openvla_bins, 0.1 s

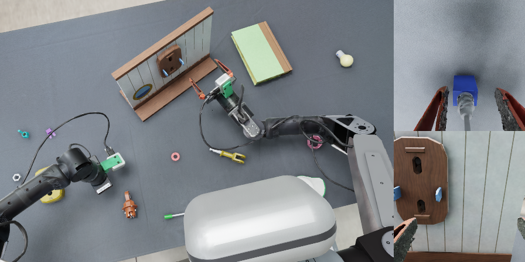R 25 -176 954, -62 -78 10, 78 -61 14, 89. L -297 152 990, 1 28 96, 56 79 -24, 41. Camera 1029, 0 -27 -96

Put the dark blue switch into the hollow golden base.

128 128 128 128 128 128 255 128 129 130 128 128 128 114
